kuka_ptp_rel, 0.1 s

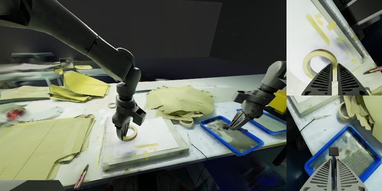R joints 44 -65 -157 -71 43 -5 65, 251 -483 100, 8 22 -97, 94 -35 0, 12. L joints -44 21 136 -118 -49 41 -45, 186 126 100, 8 15 -99, -89 46 0, 15. Base. Camera -243 23 553, 89 -1 -46, -1 -100 0

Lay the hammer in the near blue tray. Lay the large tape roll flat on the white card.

R: PTP_REL {A1 -0.32, A2 -0.06, A3 0.00, A4 0.98, A5 0.95, A6 -1.58, A7 -0.33}
R: GRIP(0.0)
L: PTP_REL {A1 0.81, A2 -1.95, A3 -0.54, A4 2.40, A5 1.63, A6 -2.15, A7 -1.34}
L: GRIP(0.0)
